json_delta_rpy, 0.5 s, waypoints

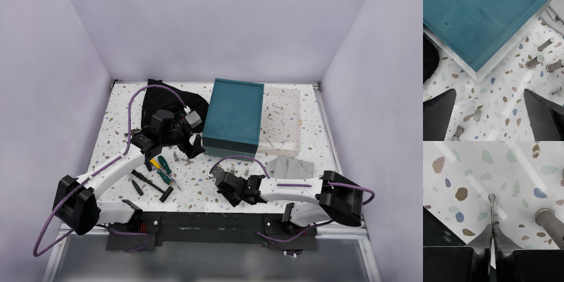R 103 -71 26, 30 36 -89, 77 -64 0, 3. L 278 60 181, 44 -74 -51, -83 -56 10, 86. Camera -184 -15 979, 50 2 -87, 2 -100 -1

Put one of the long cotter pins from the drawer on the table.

{"right": {"position": {"x": 2.0, "y": 2.0, "z": -2.0}, "rotation": {"roll": 0.2, "pitch": 0.0, "yaw": -0.2}, "grip": 0.00}, "left": {"position": {"x": 0.0, "y": -0.1, "z": 0.2}}}
